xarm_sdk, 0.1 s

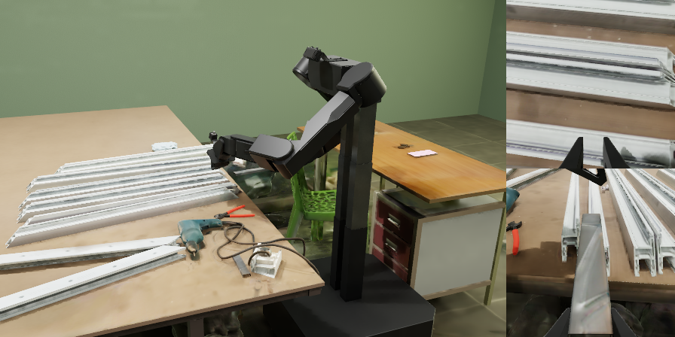R 184 -180 86, 98 8 -20, 9 -100 0, 25. L 434 -173 125, 17 -62 -77, -97 -22 -4, 13. Camera 947 1683 820, -32 -88 -34, -94 34 0
right.set_servo_cartesian([183.8, -180.3, 86.0, -179.2, -78.3, 4.1])
right.set_gripper_position(213)
left.set_servo_cartesian([434.5, -172.8, 125.1, -177.3, -39.9, -79.1])
left.set_gripper_position(109)

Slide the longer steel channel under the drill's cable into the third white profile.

right.set_servo_cartesian([143.2, -226.8, 72.7, -206.8, -74.6, 30.5])
right.set_gripper_position(0)
left.set_servo_cartesian([405.6, -223.4, 98.4, -180.5, -44.3, -72.9])
left.set_gripper_position(0)
